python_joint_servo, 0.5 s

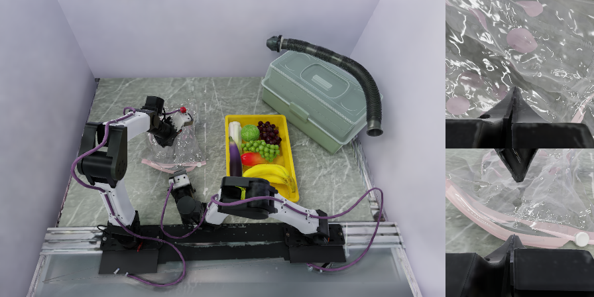R joints 82 141 66 75 63 -4, 225 163 30, 95 31 0, 31 -95 7, 0. L joints -10 106 65 -29 21 46, 366 199 23, 26 -41 -88, -86 -50 -2, 0. Camera -206 22 942, 51 -2 -86, -2 -100 1
right.servo_j([1.427, 2.464, 1.159, 1.301, 1.106, -0.069])
right.gripper.move(0.000)
left.servo_j([-0.180, 1.850, 1.133, -0.498, 0.358, 0.796])
left.gripper.move(0.000)

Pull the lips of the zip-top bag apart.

right.servo_j([1.421, 2.429, 1.154, 1.333, 1.108, -0.063])
left.servo_j([-0.182, 1.894, 1.126, -0.487, 0.364, 0.822])
